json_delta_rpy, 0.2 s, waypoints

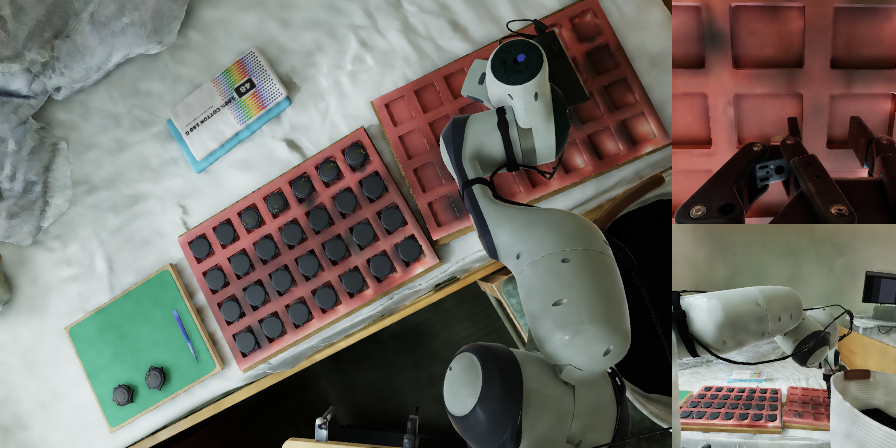R -144 -765 68, -13 -6 -99, -39 92 0, 42. Camera -6 -457 1137, 20 -8 -98, -98 -2 -20

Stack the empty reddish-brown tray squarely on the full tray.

{"arm": {"position": {"x": 1.2, "y": -2.6, "z": -16.5}, "rotation": {"roll": -0.1, "pitch": -0.3, "yaw": 0.0}}}
